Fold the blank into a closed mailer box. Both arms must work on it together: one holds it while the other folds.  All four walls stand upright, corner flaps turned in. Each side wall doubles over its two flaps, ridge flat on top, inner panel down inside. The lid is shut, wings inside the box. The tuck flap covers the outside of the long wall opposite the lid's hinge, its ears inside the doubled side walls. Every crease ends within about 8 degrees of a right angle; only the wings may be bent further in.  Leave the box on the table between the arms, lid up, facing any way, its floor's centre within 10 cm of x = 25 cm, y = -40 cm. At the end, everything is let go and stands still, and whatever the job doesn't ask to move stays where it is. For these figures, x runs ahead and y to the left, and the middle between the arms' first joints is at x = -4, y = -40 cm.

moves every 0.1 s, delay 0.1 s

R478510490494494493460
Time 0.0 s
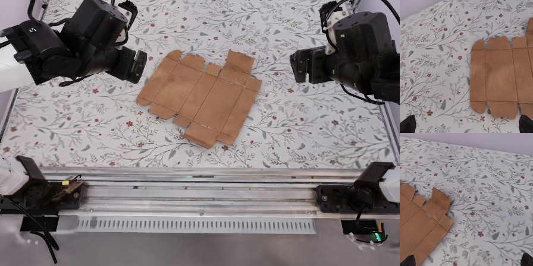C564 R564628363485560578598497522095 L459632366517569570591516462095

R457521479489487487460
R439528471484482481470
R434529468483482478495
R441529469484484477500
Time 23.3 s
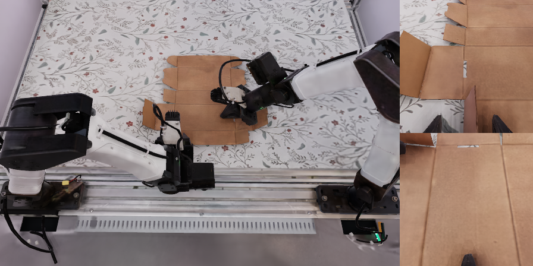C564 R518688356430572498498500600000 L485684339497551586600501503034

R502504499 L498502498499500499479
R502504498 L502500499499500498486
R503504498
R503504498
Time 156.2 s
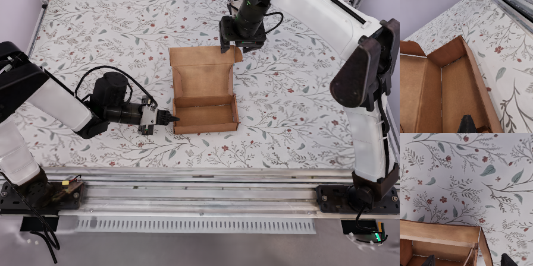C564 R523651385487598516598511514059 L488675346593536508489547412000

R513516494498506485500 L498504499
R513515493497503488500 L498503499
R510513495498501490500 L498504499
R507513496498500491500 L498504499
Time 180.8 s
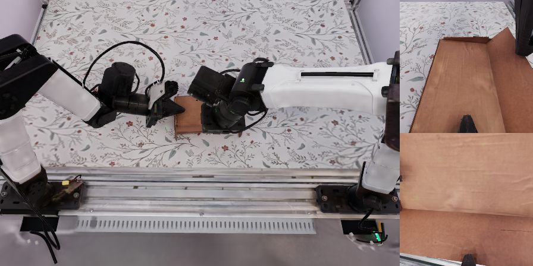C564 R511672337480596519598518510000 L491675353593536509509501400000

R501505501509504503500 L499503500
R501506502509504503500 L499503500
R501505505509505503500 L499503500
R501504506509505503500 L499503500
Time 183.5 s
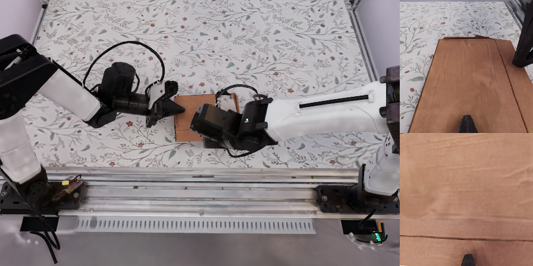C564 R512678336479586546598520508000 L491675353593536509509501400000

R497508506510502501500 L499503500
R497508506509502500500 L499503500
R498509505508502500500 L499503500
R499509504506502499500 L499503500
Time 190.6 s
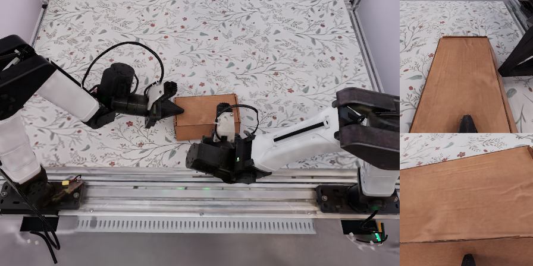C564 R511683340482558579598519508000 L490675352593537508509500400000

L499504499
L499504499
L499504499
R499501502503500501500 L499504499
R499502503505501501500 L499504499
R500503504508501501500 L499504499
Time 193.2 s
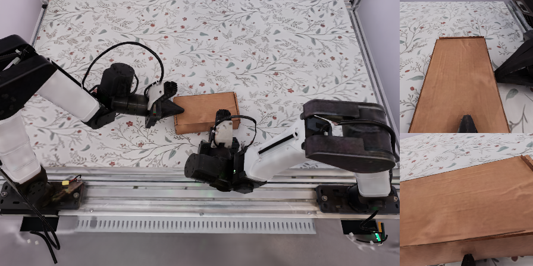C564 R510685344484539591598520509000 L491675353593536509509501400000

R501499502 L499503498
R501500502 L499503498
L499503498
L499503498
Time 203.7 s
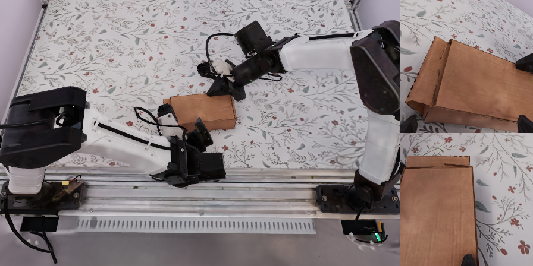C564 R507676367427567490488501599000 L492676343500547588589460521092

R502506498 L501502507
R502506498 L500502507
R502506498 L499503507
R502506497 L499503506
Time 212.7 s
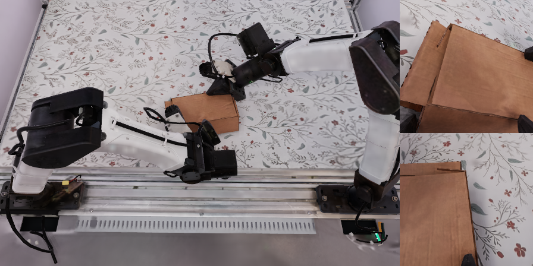C564 R507676368424564492487497599000 L495681342495556583587462531093

R503510491496500495500 L503486499490500496500
R503510491497500495500 L503484499489500496500
R503510491497500495500 L504484499489500496500
R503510491496500495500 L504483499489501496500
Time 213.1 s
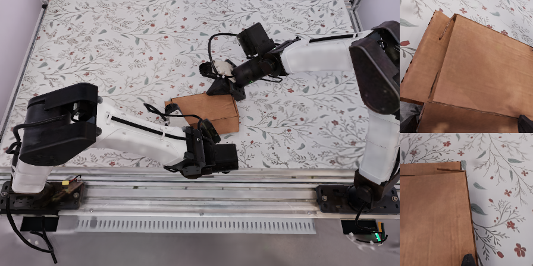C564 R507676368424564492487497599000 L496681342495564577586464536093

R503510491496500495500 L504483499489501495500
R503510491497500495500 L504483499489502495500
R503510491497500495500 L505482499489502495500
R503510491496500495500 L505481499490502496500
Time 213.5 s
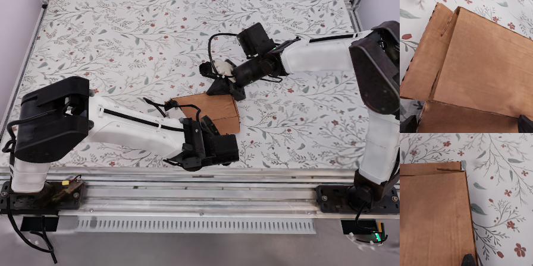C564 R507676368424564492487497599000 L496681341495572570585466540093

R503510491496500495500 L505481499492502496500
R503510491496500495500 L505481500494502496500
R503510491497500495500 L505480500495502495500
R503510491497500495500 L505481500497502496500
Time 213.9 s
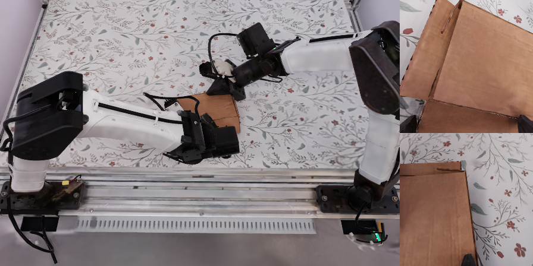C564 R507676368424564492487497599000 L496681341496577563585469543093

R503510490496500495500 L505481501498502496500
R503510491496500495500 L505481501500502496500
R503510491497500495500 L504481502500501496500
R503510491496500495500 L504482502501501496500
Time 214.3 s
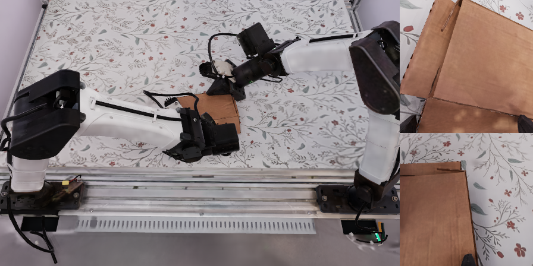C564 R507676368424564492487497599000 L496680340497579561585470544093

R503510491497500495500 L504485504502501497500
R503510491496500495500 L504489506503500498500
R503510490496500495500 L503493506504500498500
R503510490496500495500 L503496506503499498500
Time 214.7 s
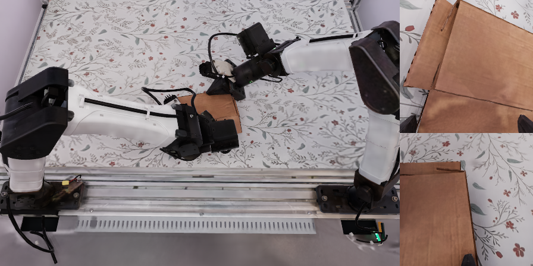C564 R507676368424564493488497599000 L496677339499581559585469543093

R503510489496500495500 L503497506503499498500
R503510489496500495500 L503497506503499498500
R503510489496500495500 L503497506503499498500
R503510489496500495500 L503497505503499498500
R504510488495500495500 L503497504503499498500
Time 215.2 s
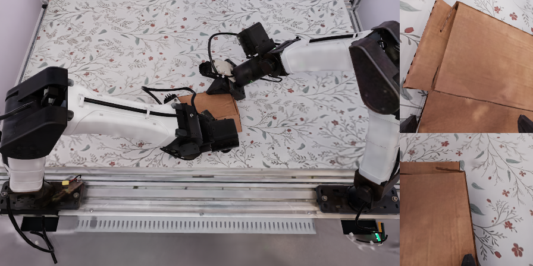C564 R507676368424564493488496599000 L496677340499580560585469543093

R504510487495500495500 L502499502
R504510486494499495500
R504510485494499495500 L497501499
R504510485493499495500 L496503498
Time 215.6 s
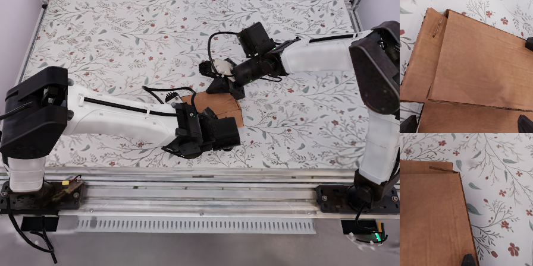C564 R507676369424564495489494599000 L498675341501578563583465542093

R504510485493499495500 L496503498
R504510485493499495500 L495503498
R504510485493499495500 L496503498
R504510485493499495500 L496503498
R504510485493499495500 L496503498
R503510486493499495500 L494503496
R503510488493499495500 L492503495
R502510490493499495500 L492500487
R502510491493499495500 L493497479
R502510491494499495500 L495499477502503507500
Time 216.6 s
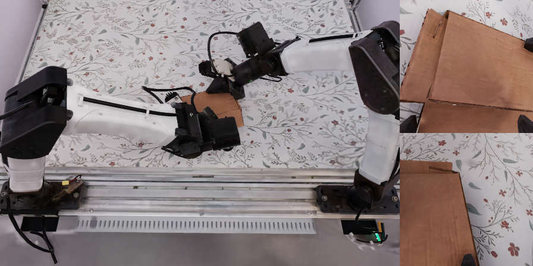C564 R507676369424564495489495599000 L498675341501578563583464543093

R503510490494499496500 L497503476505506511500
R503510490494499496500 L498508478508508515500
R503510491495499496500 L497514481509509518500
R503510492495499496500 L497521483510509520500
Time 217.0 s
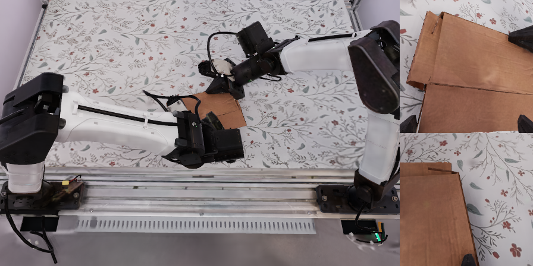C564 R507676369424565493488496599000 L500671336502573568585463537093

R503510493496500496500 L497523484511509521500
R502510493496500496500 L497522484511510522500
R502510494496500496500 L497521485512510522500
R502510495497500496500 L497521487512511522500
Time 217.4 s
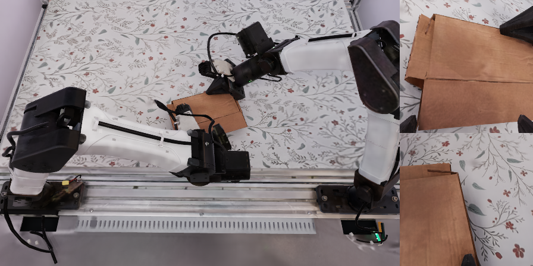C564 R507676368424564492488498599000 L502673333499565576591469527093

R502510495497500496500 L496523490512511523500
R502510495497500496500 L495524492512511523500
R502510495497500496500 L495524494513511523500
R502510495497500496500 L496524494513511522500
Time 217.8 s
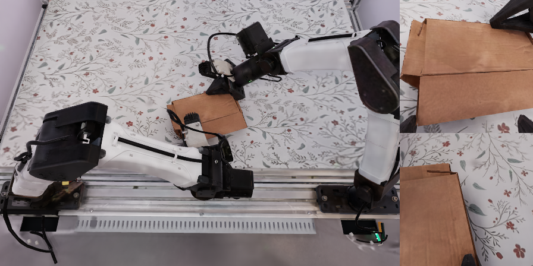C564 R507676368424564492487498599000 L503676331497556583596479517093

R502510495497500496500 L496523495513511521500
R502510495497500496500 L496520496510509518500
R502510495497500496500 L496520496508507515500
R502510495497500496500 L496520496506505513500
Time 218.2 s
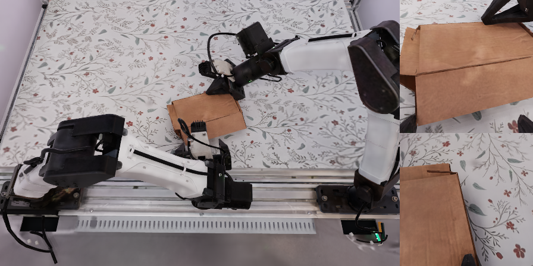C564 R507676368424564492487498599000 L504679331497547588599490508093

R502510495497500496500 L496519497505505511500
R502510495497500496500 L496520497504504510500
R502510495497500496500 L496519496502503509500
R502510495497500496500 L496518496502503508500
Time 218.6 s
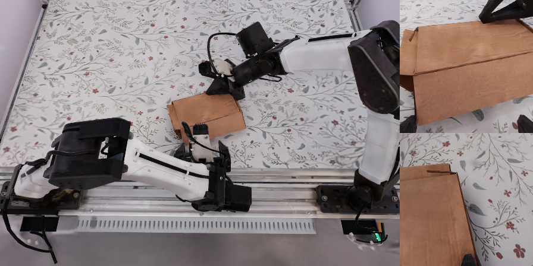C564 R507676368424564492487498599000 L503680331497544590600494506093

R502510495497500495500 L496518496502503508500
R502510495497500496500 L497517495502503507500
R502510495497500496500 L497516495501503507500
R502510495497500496500 L496516495501503507500
R502510495497500496500 L496516495501503507500
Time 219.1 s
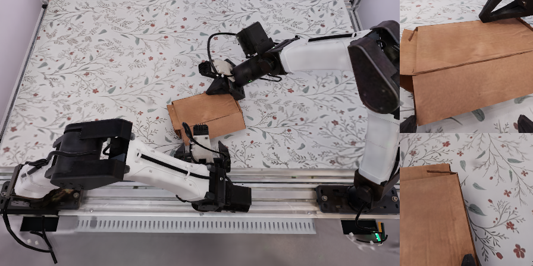C564 R507676368424564492487498599000 L503681331497544590600495506093

R502510495497500495500 L496515496501502506500
R502510496497500495500 L495512497501502505500
R502510497498501495500 L494507498500501504500
R502510497498501496500 L494503499499500503500
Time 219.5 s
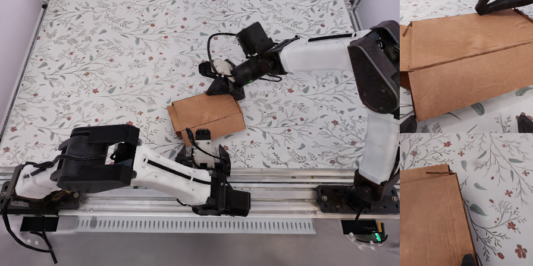C564 R507676368424564491487499599000 L504684330498542591600498503093

R502509497498501496500 L495501500
R502510497498500496500 L495501500499499503500
R502510496498500496500 L495501500
R502510497498501496500 L495501500
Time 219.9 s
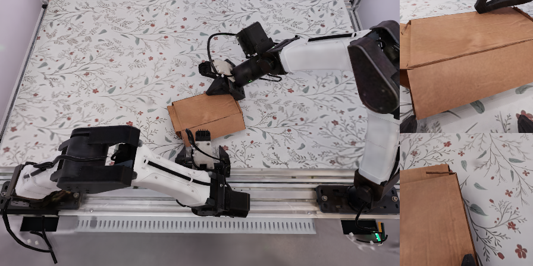C564 R507676368424564491487499599000 L504685330498542591600498503093

R502510497498501496500 L496501500
R502509497498501496500 L497501500
R502510496498500496500 L498501500
R502510497498500496500
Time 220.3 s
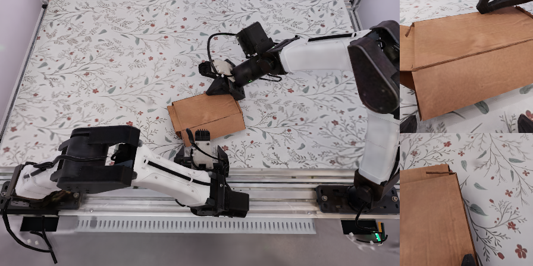C564 R507676368424564491487499599000 L503684330497541591600501503093

R502509497498501496500
R502509497498501496500
R502510497498501496500
R502510496498500496500
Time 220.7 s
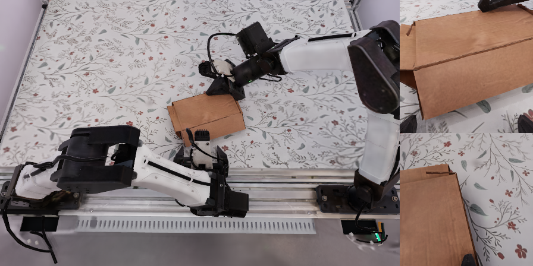C564 R507676368424564491487499599000 L503685330497542591600501503093

R502510497498500496500
R502506498498501496500 L503499496500500499460
R501501499498501496500 L505499491500500499460
R501497499498501496500 L507499490501501499460
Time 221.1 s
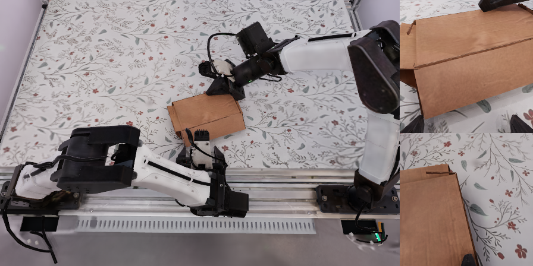C564 R507676368424564491487499599000 L503685330496542590600501504067

R500493499498500496500 L508498490502502499460
R509487494499488494500 L507500496503503500460
R518482489500475492500 L507501502504503500469
R526482484501477494500 L509501505505504500488
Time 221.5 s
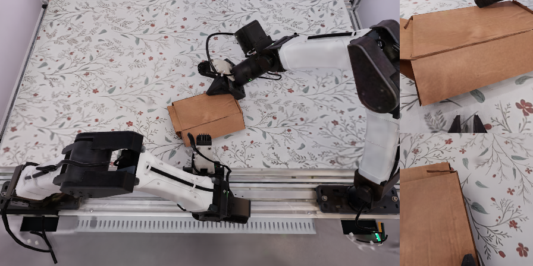C564 R507676367427567487483501599000 L504685327497542591600500503007

R531482479500483498500 L512500506506504500500
R531484478500490502500 L511500507506504500500
R527486480500494502500 L510501508506503501500
R517488487501496502500 L508500508505503500500
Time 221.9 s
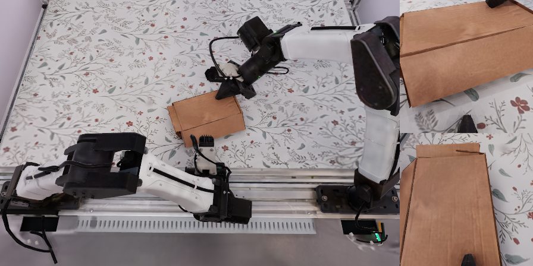C564 R515676363434571476468502595000 L506687327500541591600500500000

R509491493501498502500 L506499510505502500500
R506493498 L504498511504501500500
R505495501 L501499512504501500500
R505497501 L498499513504501501500
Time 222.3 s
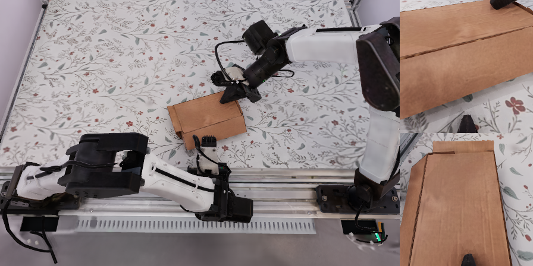C564 R517676361433569474466502594000 L508688328501541591600499499000

R504498500 L497499513504501501500
R505499500 L497500512
R505501499 L497500512
R505502498 L497500512
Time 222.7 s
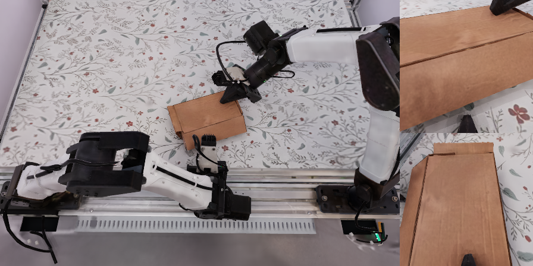C564 R517676361431568474466502594000 L507688330502536593600500498000

R506503497 L497500511
R506504497502500497500 L496500511
R507505497501500497500 L496500511
R507505497501500496500 L496501509
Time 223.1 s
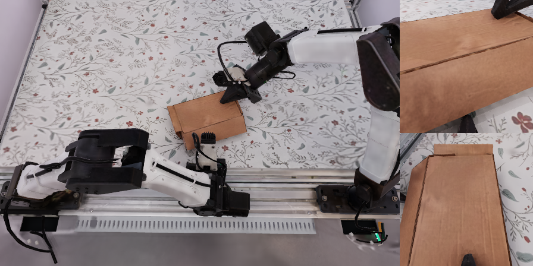C564 R517676361430567474466501594000 L507688332502535594600500498000

R507505497501500496500 L497500508
R507505497501500496500 L497500507
R507505498501501496500 L497500507
R507505498501501495500 L496500507
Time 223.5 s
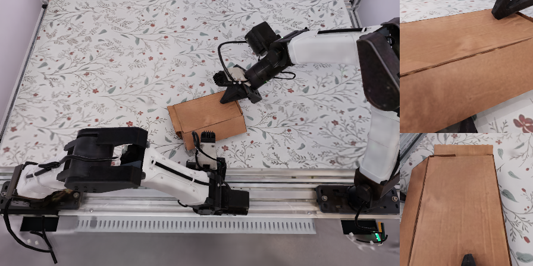C564 R517676361430566474466500594000 L507688333502536593600501497000

R507505498500501495500 L496500507
R507505498500501495500 L497500506
R507505498500501495500 L497500506
R507505498500501495500 L497500505
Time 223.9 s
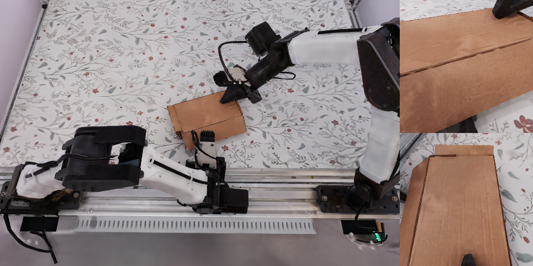C564 R517676361430566474466500594000 L507688333503537593600500497000

R508505498500501495500 L498500504
R508505497500501495500
R508505497500501495500
R508505496500501495500
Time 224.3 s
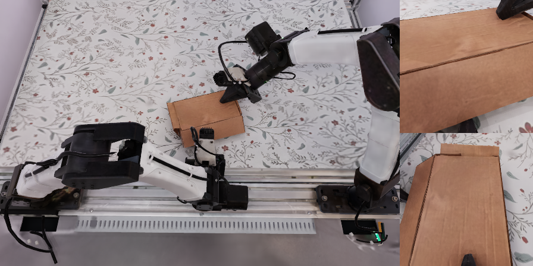C564 R517676361429566475466499594000 L506688334502538593600500498000

R508505497500501495500
R508505497499501495500
R508505497499501495500
R508505497499501494500
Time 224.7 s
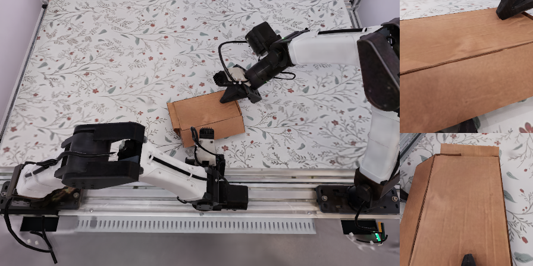C564 R517676361429566475466499594000 L506688334502538593600500498000

R507505496499500494500 L500499500
R507505496499500494500 L500498500
R508505497499501495500 L500496499
R508505497499501494500 L500494498
R508505497499501494500 L501492497
R508505496499501494500 L501490495
R508505497499501494500 L501487494
R508505497499501495500 L502484492
R508505497499501494500 L504481491
R508505497499501494500 L506477490
R508505496499501494500 L508474490501501497500
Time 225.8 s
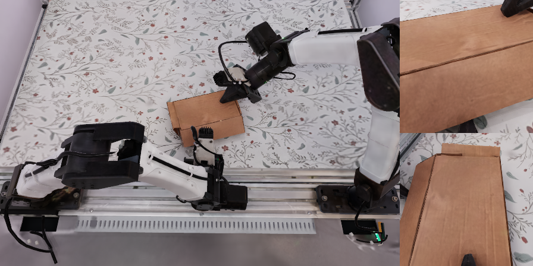C564 R517676361429566475466499594000 L504688334499539592600504499000

R508505497499501495500 L510470490502501495500
R508505497499501494500 L512467491503502494500
R508505497499501494500 L512464491504502494500
R508505496499501494500 L512463493504502494500
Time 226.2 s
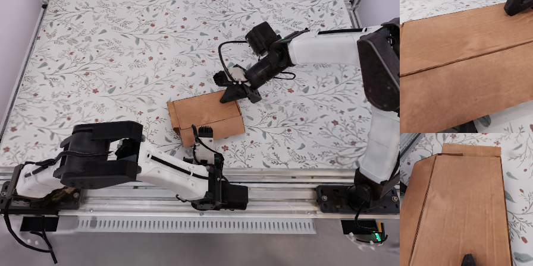C564 R517676361429566475466499594000 L504687334498541591600506500000

R508505497499501494500 L512463495504502494500
R508505497499501495500 L512465496504502493500
R508505497499501495500 L512469498504502493500
R508505497499501495500 L511473498504502494500
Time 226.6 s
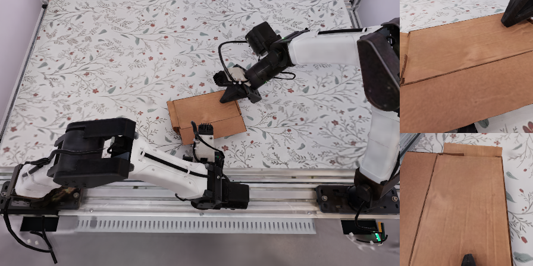C564 R517676361429566475466498594000 L504683333498541591600505500000

R507505496499500495500 L511477497504502495500
R507505496499500495500 L511479496505502495500
R507505496499500495500 L511480495505502495500
R508505496499501495500 L511480495505502495500
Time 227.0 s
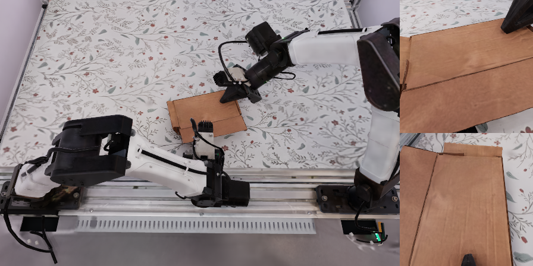C564 R517676361429566475466498594000 L504681334498541591600504500000

R507505496499501495500 L511480495505502495500
R507505496499501495500 L511481495504502495500
R507505496499501495500 L509483496504502496500
R508505497499501495500 L506488496503502497500
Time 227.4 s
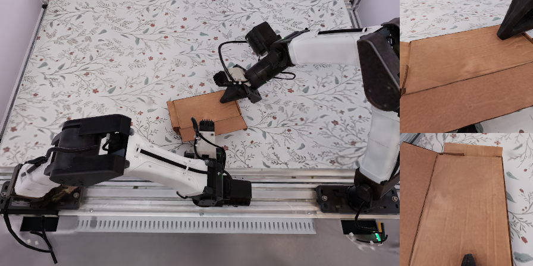C564 R517676361429566475466498594000 L505679334499539592600502500000

R508505497499501495500 L503495496
R507504497499501495500 L501501497
R503500498 L499504499
R502499499 L499504500
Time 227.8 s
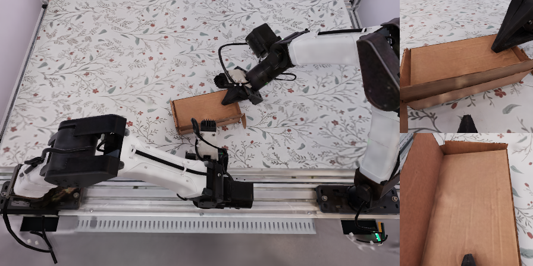C564 R518678360431568475466501594000 L507676333502537593600500498000

R502499500 L499504500
R502499500 L499504500
R502499501 L499504500
R502499501 L499504500
R502499501 L499504500
R502499501 L499504500
R502499501 L498504500
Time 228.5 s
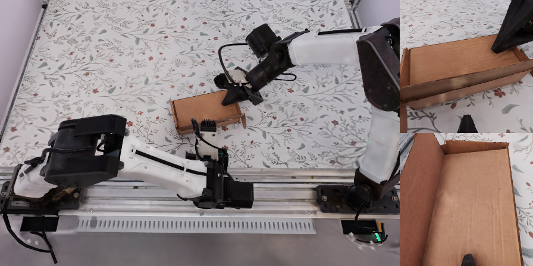C564 R518678360431568474466501594000 L507676333502537593600499498000

R502499501 L498504500
R502499501 L498504500
R502499501 L498503500
R502499501 L499503500
R502499501 L499502500
R502494501 L499497496498499501538
R502489501 L499491491497498501538
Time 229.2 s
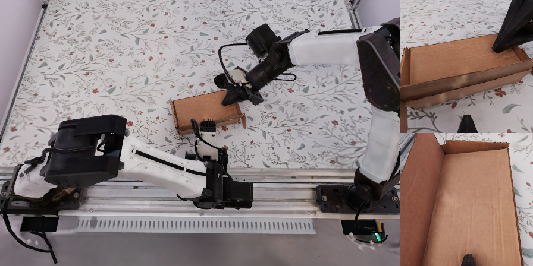C564 R518678360431568474466501594000 L506676333502537593600500498004

R502484501 L499486486496497501529
R501479502 L501482482495496499500
R497479508503496499500 L494485482494497500500
R493478514505492499500 L485490485492498502500
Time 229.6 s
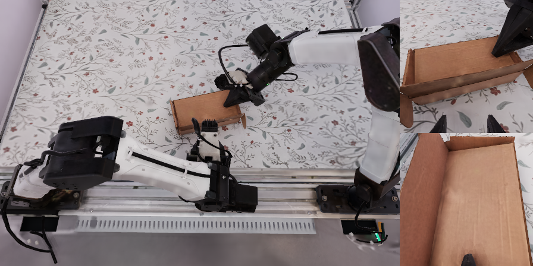C564 R520678359435570472467506594000 L508671330501539592600498500038

R487477520507488501500 L477495489490500503500
R482476522507486504500 L474492491489501501500
R481476522508485505500 L475488491488502499500
R480475522508484506500 L481487490488503497500
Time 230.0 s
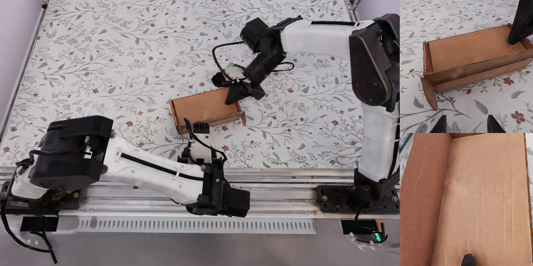C564 R521678362445576467460510591000 L500671327498545589600503500038

R479475522509484507500 L485493491488502498500
R478474520508483507500 L486498493489501499500
R480477514507487508500 L490504497491497500500
R482480509506491509500 L492507500494493500500
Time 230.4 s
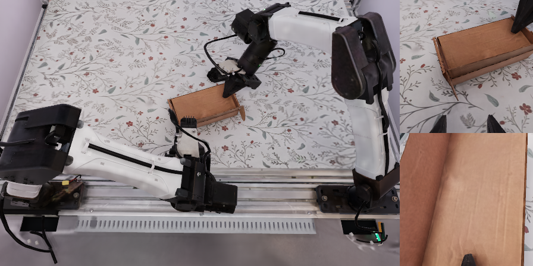C564 R519678367453579462448510585000 L495669326500553585600501499038

R484484505505495511500 L494508504496489499500
R483486506505497511500 L494509506497487499500
R481488507505498512500 L494512509498485500500
R482490507505498511500 L491513510498485501500
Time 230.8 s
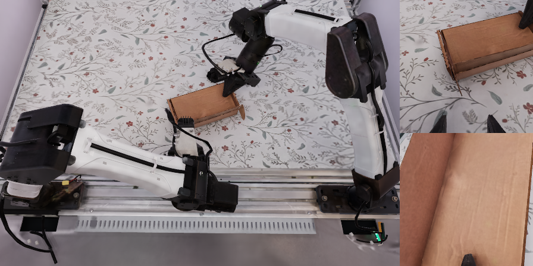C564 R519678367456580460444510582000 L494670326496556583600499505038

R481491507505498511500 L492510508498487502500
R481492507505499511500 L493506505499491501500
R481493507505499511500 L495503503499494501500
R482495507505499511500 L495502502499496501500
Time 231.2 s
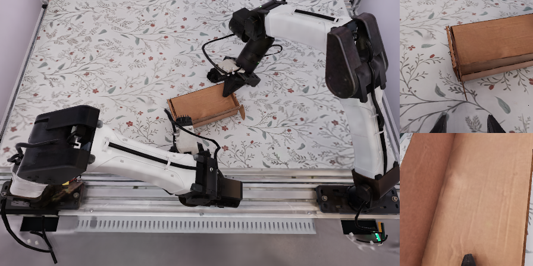C564 R519678367455580460444510582000 L493673328488556582599499515038

R483496508505499511500 L496502502499497502500
R485497508505499510500 L497503502498497502500
R486499509506499510500 L498503502499498502500
R486500509506499509500 L499502501
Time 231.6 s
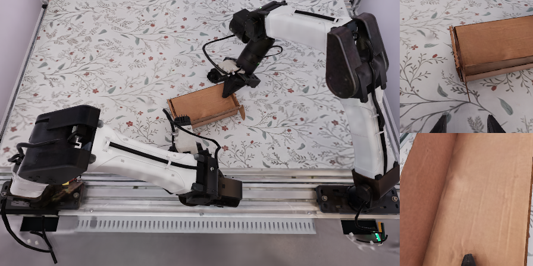C564 R519678366454579459444510582000 L492673328487556582599499517038

R486500509506498509500 L499501500
R486500510506498508500 L500500499
R486500509506498508500
R486500510506499508500
